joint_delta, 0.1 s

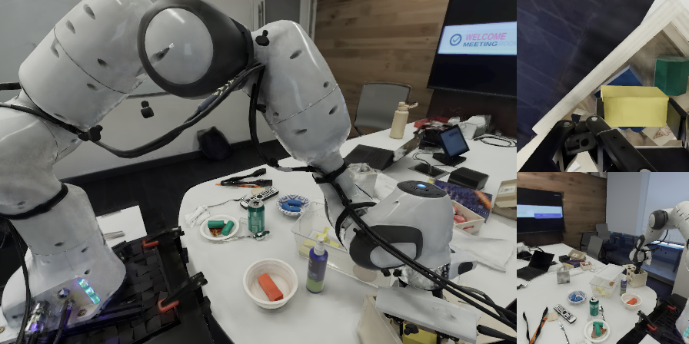R joints -28 55 -8 -96 -4 161 -54, 572 -417 105, 9 -22 -97, -41 88 -23, 59. Camera 136 -516 652, 45 77 -46, 86 -51 -2

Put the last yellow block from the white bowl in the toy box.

R496513504513500508500515
